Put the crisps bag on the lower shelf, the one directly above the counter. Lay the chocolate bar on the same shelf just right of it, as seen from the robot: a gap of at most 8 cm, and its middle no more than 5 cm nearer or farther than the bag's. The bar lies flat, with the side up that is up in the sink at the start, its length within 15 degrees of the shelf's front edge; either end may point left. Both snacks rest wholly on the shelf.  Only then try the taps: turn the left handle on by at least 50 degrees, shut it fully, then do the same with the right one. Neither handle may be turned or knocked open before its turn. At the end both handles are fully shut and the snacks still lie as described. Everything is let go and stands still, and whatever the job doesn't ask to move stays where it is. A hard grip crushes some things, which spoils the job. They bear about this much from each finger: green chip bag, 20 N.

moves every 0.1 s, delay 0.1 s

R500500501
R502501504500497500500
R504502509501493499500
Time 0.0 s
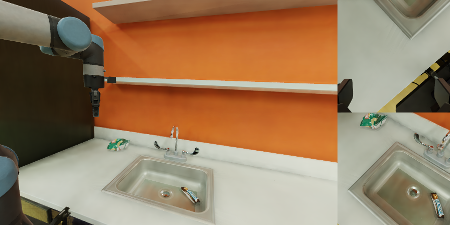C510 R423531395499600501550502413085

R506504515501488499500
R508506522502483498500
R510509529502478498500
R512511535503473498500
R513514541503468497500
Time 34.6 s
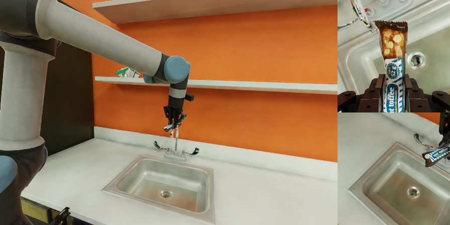C510 R504539422494595531570526433018

R450405501511529505490
R445407499512529506490
R438403497513530507490
R432403495513530508490
R430408493513529509490
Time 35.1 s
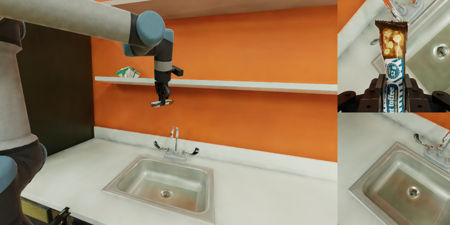C510 R490514422499591541547537420018

R432417492512526509490
R437428492511523509490
R444440492510519508490
R454453493508515506490
R465466495506511505490
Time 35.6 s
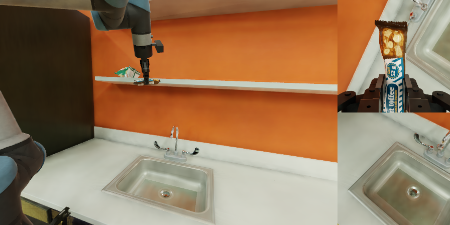C510 R472490419503586551521550416018

R477478497504507503490
R486486498503504502490
R492492499
R495495500
R497497500
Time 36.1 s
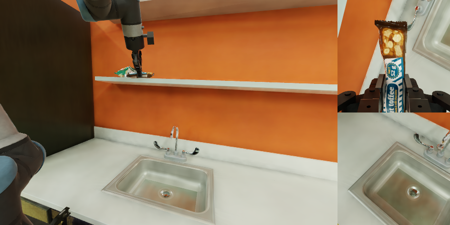C510 R465484418504584555513554417018

R498498500
R498498500
hold
hold
hold
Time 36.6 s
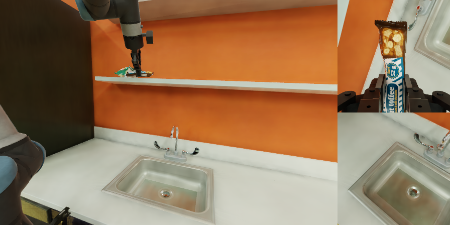C510 R464483418504583555512554417018

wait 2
R502500502
R505496510498502501490
R509491523497505503490
R513486539495508504490
R516482556494512506490
R517480573493515506490
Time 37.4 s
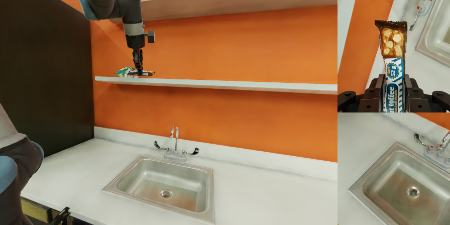C510 R466481423504585553508553415018

R514481589493517506490
R510484601494519506490
R503488608495520505490
R496493609497519504490
R489497603498518503490
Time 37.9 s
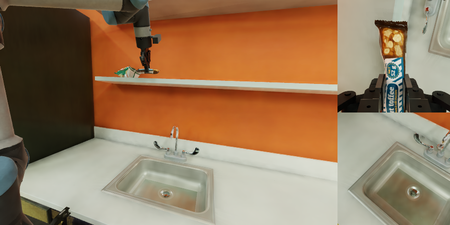C510 R470475452508589546488546412018

R486500590499515502490
R486501569500512501490
R490502546500508501490
R494502527500505500490
R497501515
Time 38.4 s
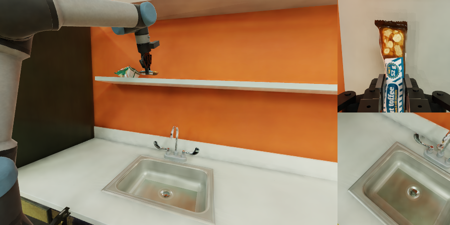C510 R466475473512589544475545414018

R499501508
R500501504
R500501503
hold
hold
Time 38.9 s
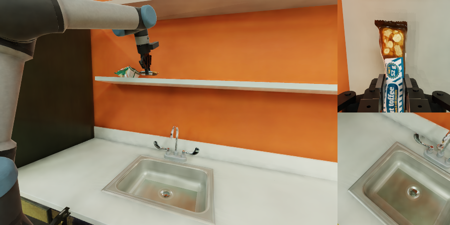C510 R466476475513589543474545415018

hold
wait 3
R500503499496499502490
R500507499492500503490
R500512498488500505490
R499515498485500505490
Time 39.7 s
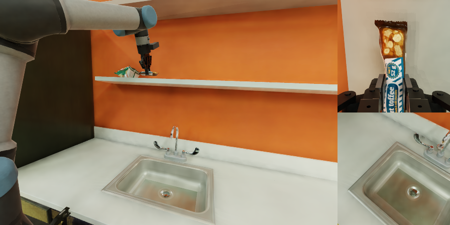C510 R466477475512591540474542413018

R499515498484500505490
R499515498485500505490
R499513499489500504490
R499510499493500503490
R499508499496500502490
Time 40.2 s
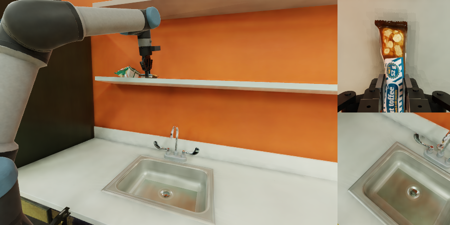C510 R466480475508596528472529408018

R499506499
R499504499499500500520
R500502499499500500520
R500502500499500500520
R500501500500500500520
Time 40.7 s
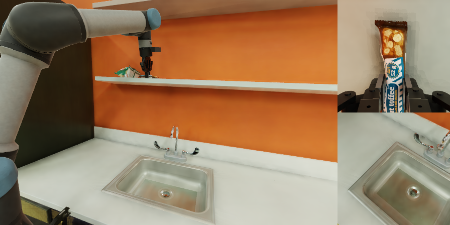C510 R466482475507597525472526408018

R500501500500500500519
hold
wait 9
R499495499502500500500
R499490498503500499500
R499486496505500499500
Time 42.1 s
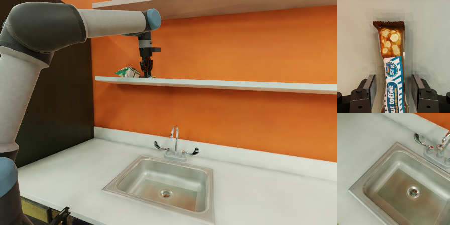C510 R465482475507596526472526408038

R499483496506500498500
R500481495507500498500
R500480495508500497500
R500480495508500497488
R500480495508500497488
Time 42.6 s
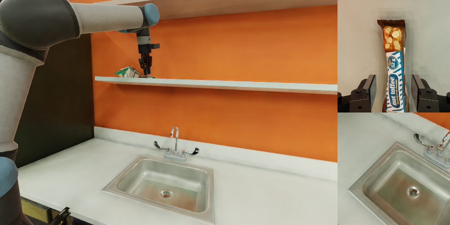C510 R465476473509594533473534410038

R500485496506500498488
R501490497504500499490
R501495498502500499494
R501498499
hold
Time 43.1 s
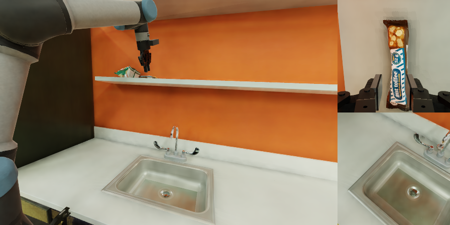C510 R465472473510592537473539412026

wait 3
R502500497
R502501490
R503503480501500499500
R503505468
R503509455502500497500
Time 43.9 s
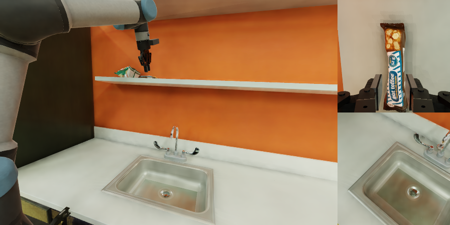C510 R465473470511592538474539412026

R501514442502499496500
R499520431502499495500
R495527423502499495500
R491535418502499494500
R486543415502499494500
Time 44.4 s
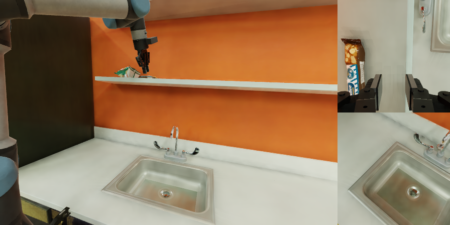C510 R466478450515591539476542412026

R482551415502499493500
R478558417502499493500
R476562422502500493500
R475564428501500494500
R475562437501500494500
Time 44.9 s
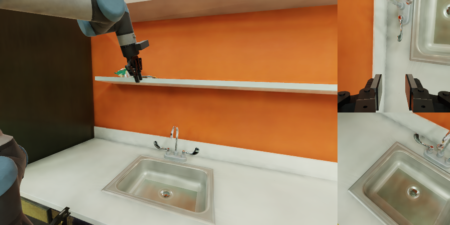C510 R461492427521589541480545413026

R477558447501500495500
R481549458501500496500
R485538470501500497500
R490525481
R494515490
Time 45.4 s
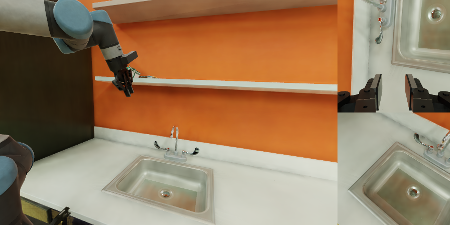C510 R454508411526587542482547414026

R497508495
R499504498
R499502500
hold
hold
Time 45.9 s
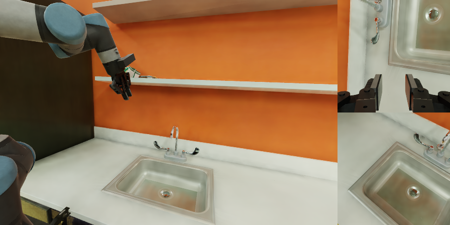C510 R454511410526587542482547414026

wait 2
R503501503499499500500
R511507511498499500500
R523515522497499499500
R536527537495499498500
R548541553493499497500
R555558568492499496500
R558575581491499495500
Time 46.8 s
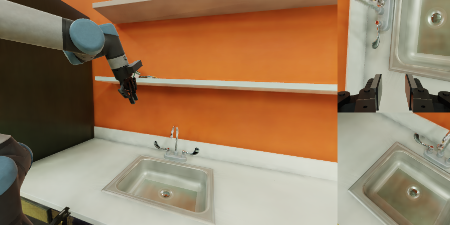C510 R461517418526588539484544412026

R545562566493500495500
R541575572492500495500
R535587575492499494500
R530603581492499493500
R521585565494499494500
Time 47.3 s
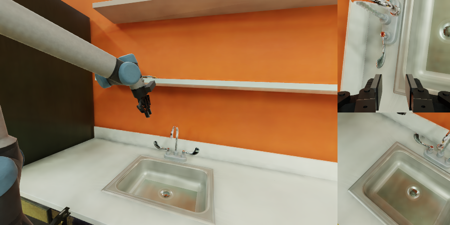C510 R476541442531590531486536408026

R514591564494499494500
R507593559494499494500
R502594555495499494500
R498587548495499494500
R497569536496500495500
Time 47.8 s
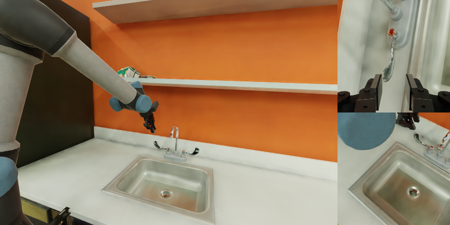C510 R479569460536590526490532406026

R497546524498500497500
R498527514
R499514508
R500506504
R501502503
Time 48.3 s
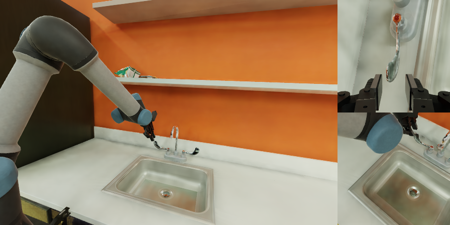C510 R478581466538589524490530405026

hold
hold
hold
hold
hold
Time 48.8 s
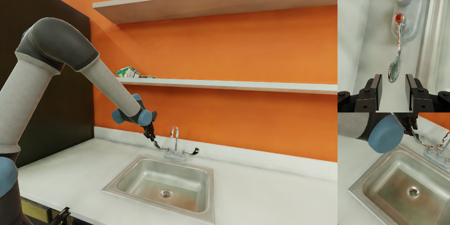C510 R479581467538589524490530405026

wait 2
R501504500
R503508501
R505513503
R507516504
R508518505
R509519505
R509519505
R509519505
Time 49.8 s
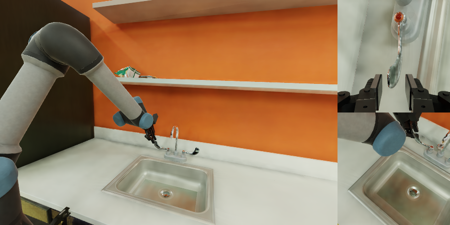C510 R480586468538589524490530405026

R509519504
R509519504499499500500
R507515498497493498500
R505512493494487497500
R504508487492482495500
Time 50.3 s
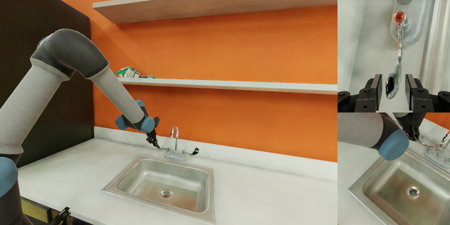C510 R483590469538589524492529405026

R502505483491478494500
R502504481490476494500
R503502480489475493500
R504501479489474493500
R505500479489474493500
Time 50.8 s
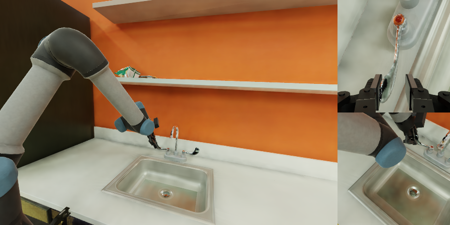C510 R483592464538589524515520403026

R506500479489474493500
R507500479489474493500
R508500480489474493500
R509500481489474493500
R507500485491480494500
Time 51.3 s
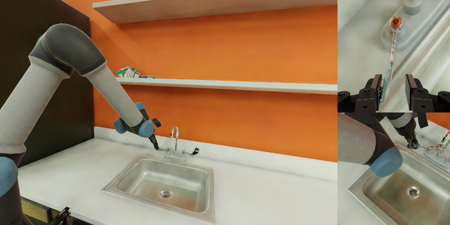C510 R485592458538589524542507409026

R508500486492481495500
R508500487492482495500
R507499488493483496500
R508499489493483496500
R508499490493484496500
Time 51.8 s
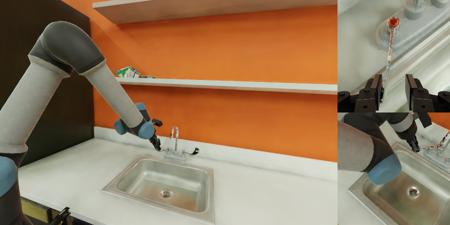C510 R488592454538589524561495421026

R508499490494485496500
R507500491494487496500
R507500492495488496500
R506500493496489497500
R506500494496490497500
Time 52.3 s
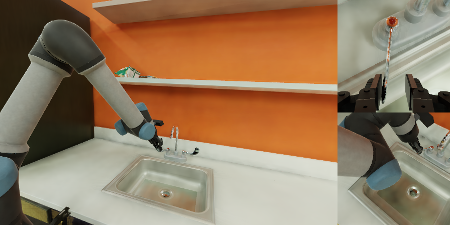C510 R490592452538589524572488431026

R506499494496491498500
R505499495497492498500
R505499495497492498500
R504500495497494498500
R504500496498494498500
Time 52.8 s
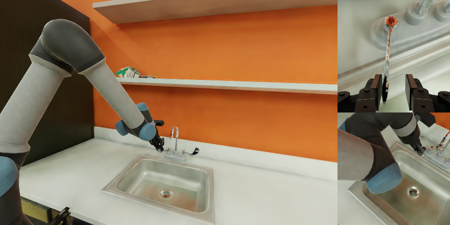C510 R491592451538589524577484438026

R504500496498495498500
R504500496498495498500
R504500496498495499500
R504500496498495499500
R504500496498495499500
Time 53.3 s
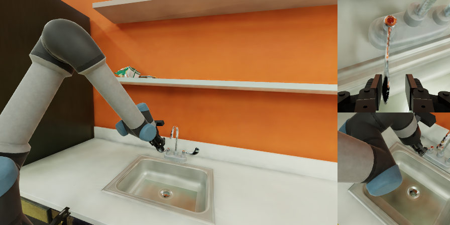C510 R492592450538589524580481443026

R503500496498495499500
R503500497498495499500
R503500497498494498500
R503500497498495498500
R503500497498496499500
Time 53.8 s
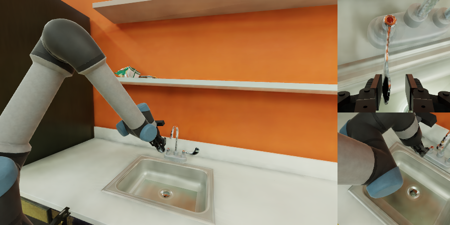C510 R493592449538589524583479448026

R502500497
R502500498
R501500498
hold
hold
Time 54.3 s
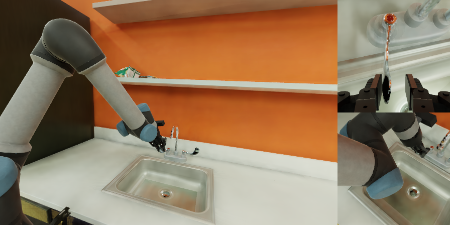C510 R494592449538589524584478450026

hold
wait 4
R495500503503506502500
R491500506506513503500
R488500509508519505500
R485500512510523506500
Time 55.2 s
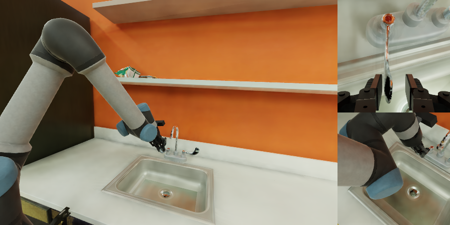C510 R493592449538589524581480445026

R485500514511525507500
R485500515511526507500
R485501516511527507500
R486501517511527507500
R487502518511527507500
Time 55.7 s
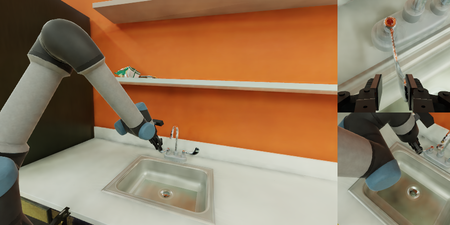C510 R489592453538589524564493424026

R487502519512527507500
R489502520512527507500
R489502520512527508500
R491502520512527508500
R492502521511527508500
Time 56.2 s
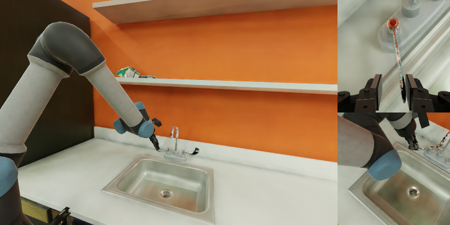C510 R485591458538589525540508409026

R493502521511527508500
R494502522511527507500
R495502522511526507500
R496502522511526507500
R497502522511526507500
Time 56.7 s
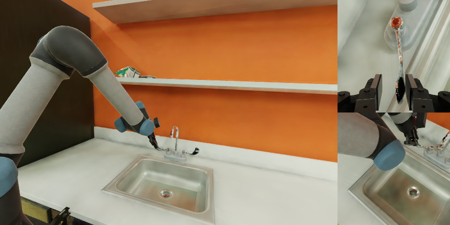C510 R484591464538589524512521403026

R498502522511525507500
R499502520509522506500
R500502518508519505500
R500503514506515504500
R500503511504511503500
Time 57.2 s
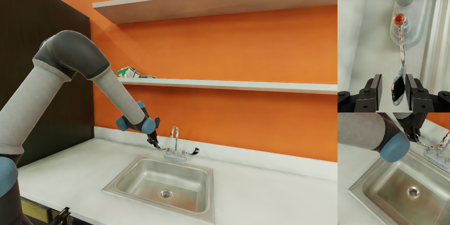C510 R484591469538589524489530405026

R500503507503507502500
R499502505502504501500
R499502504
R500500500500500500500
hold
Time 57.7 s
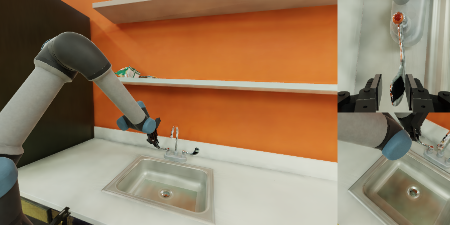C510 R484592470539589524482533407026

hold
hold
R498500497498495499500
R496499495496490498500
R495495494496491498500
R494491494497493498500
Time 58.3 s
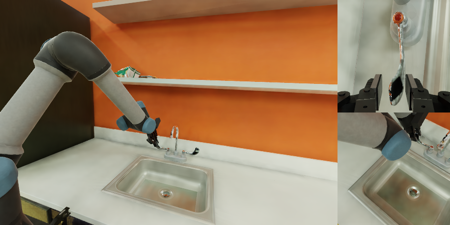C510 R483591470538589524487531406026

R493487495498496499500
R492485495
R492484495
R491483495
R491483495
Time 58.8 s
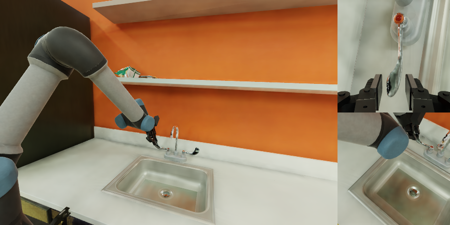C510 R482588468538589524490530405026

R491483495
R491483496
R491483496
R493487497
R494492498
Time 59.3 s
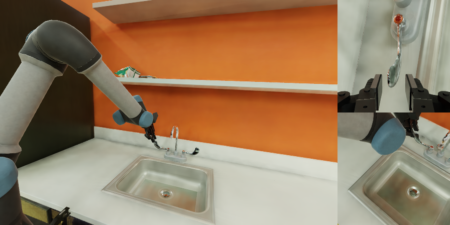C510 R479582467538589524490530405026

R496495499
R497498499
R498499500
hold
hold
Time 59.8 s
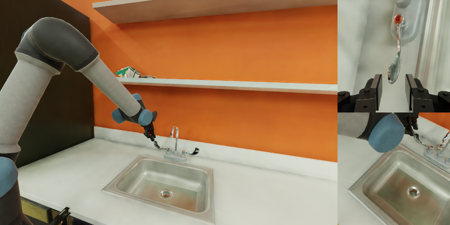C510 R478581466538589524490529405026

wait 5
R507497490500500502500
R523487465501502510500
R541473430504506519500
R551457397508509528500
R542462410508508524500
R536454399512510527500
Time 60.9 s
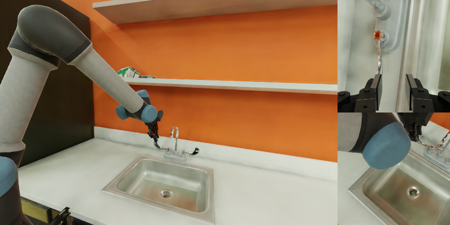C510 R487576453527593524483530406026

R526452404515511525500
R518457417514510521500
R511468440511508515500
R506479463508505509500
R503489481504503505500
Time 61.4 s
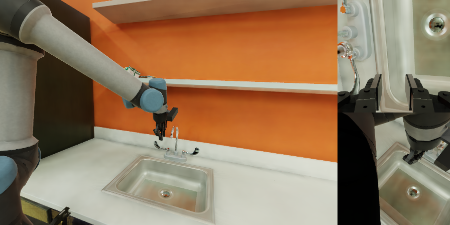C510 R495562426507593535465535413026

R502495491502502502500
R501498496
R501499498
hold
hold
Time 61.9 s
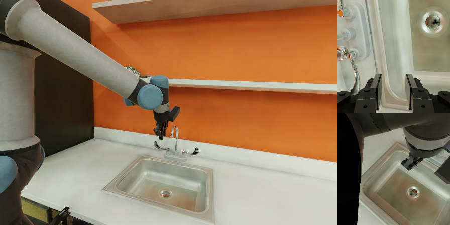C510 R495561424506593537463536414026

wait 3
R506500503
R524502511
R549505523500499501500
R577512535499499502500
R601522545499499503500
R616533551498500503500
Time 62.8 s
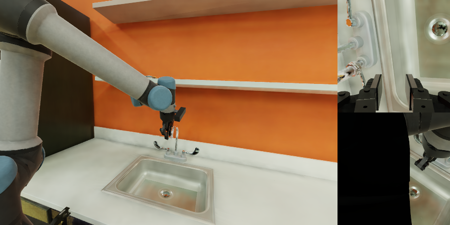C510 R505562428505593536463536414026

R594530541
R594539541
R588544537498500502500
R581547534
R566542527
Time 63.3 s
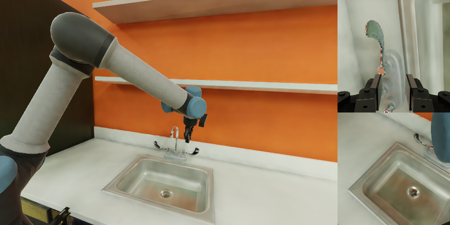C510 R537573442503594535462533414026

R545531518
R527520511
R515511506
R508506503
R504504501
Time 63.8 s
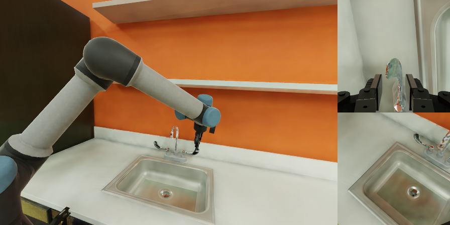C510 R547580447502594534462533413026

R502503500
R501502500
hold
hold
hold
